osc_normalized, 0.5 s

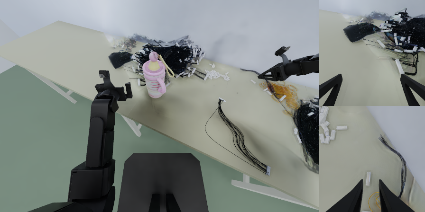R 629 -529 51, 47 31 -83, 55 -83 0, 26. L 559 218 62, 94 -1 -33, -1 -100 3, 99. Base. Camera 218 24 437, 50 0 -86, -1 -100 0

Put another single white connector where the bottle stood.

[0.021, -0.042, -0.039, 0.025, -0.041, 0.072, 0.44, 0.000, 0.000, 0.000, 0.000, 0.000, 0.000, -0.98, 0.000, 0.000, 0.000]
